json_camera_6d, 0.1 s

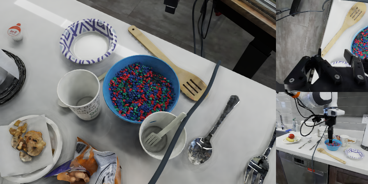R 80 -204 540, -5 41 91, -32 86 -41, 62. Camera 559, -1 -45 -89
{"arm": {"position": [0.080, -0.204, 0.540], "rotation": [0.947, 0.311, -0.085, -0.318, 0.857, -0.405], "gripper": 0.062}}

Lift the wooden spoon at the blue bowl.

{"arm": {"position": [0.050, -0.178, 0.571], "rotation": [0.839, 0.497, -0.221, -0.543, 0.754, -0.370], "gripper": 0.055}}
